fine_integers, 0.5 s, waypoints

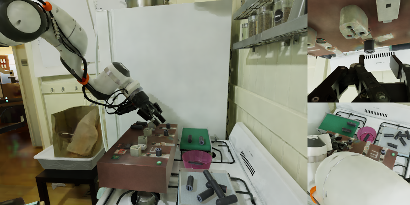R 603 181 172, 42 -61 -67, 83 56 1, 45. Camera 278 -530 420, 38 90 -20, 92 -39 -4
60279,18106,17246,11118,20797,-4829,4486

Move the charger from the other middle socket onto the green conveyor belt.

60041,17116,17627,11158,20650,-5010,4427
